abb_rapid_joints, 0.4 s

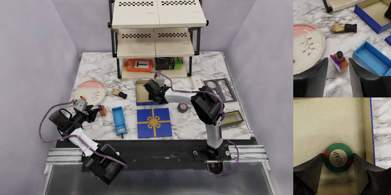R joints 47 117 75 -15 33 39, 369 -19 22, 70 -4 -71, -5 -100 1, 53. L joints 51 46 19 -13 76 38, 228 337 132, 87 -47 -17, -47 -88 2, 37. Camera -179 54 929, 51 -1 -86, -1 -100 0
T_ROB_R: MoveAbsJ [46.7,116.6,74.9,-15.4,33.2,39.2], vmax, fine, tool0;
T_ROB_R: g_MoveTo 52.6;
T_ROB_L: MoveAbsJ [50.7,46.1,19.1,-12.8,75.9,37.8], vmax, fine, tool0;
T_ROB_L: g_MoveTo 37.1;

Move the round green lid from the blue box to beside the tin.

T_ROB_R: MoveAbsJ [47.0,112.4,82.1,-32.9,35.6,43.1], vmax, fine, tool0;
T_ROB_R: g_MoveTo 37.4;
T_ROB_L: g_MoveTo 36.7;
